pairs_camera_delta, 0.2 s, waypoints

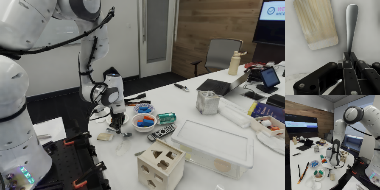R -141 211 969, -1 90 43, 42 -39 82, 7. Camera 646, -1 -89 -45

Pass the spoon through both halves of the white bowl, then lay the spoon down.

position x=+2 y=+4 z=+8 rotation rx=+0.2 ry=-0.1 rz=-0.6 grip=-6
